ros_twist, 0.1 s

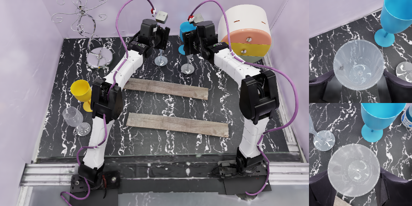R 535 -152 173, 82 23 -53, 27 -96 0, 52. L 591 -22 175, 80 -44 -42, -48 -88 0, 52. Camera -174 47 962, 47 -1 -88, -8 -100 -3

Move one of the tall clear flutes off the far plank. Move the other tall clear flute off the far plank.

right_twist: {linear: {x: 0.000, y: 0.000, z: -0.008}, angular: {x: 0.00, y: 0.03, z: 0.00}}
right_gripper: {position: 0.041}
left_twist: {linear: {x: -0.001, y: 0.002, z: -0.010}, angular: {x: 0.01, y: 0.04, z: 0.02}}
left_gripper: {position: 0.040}
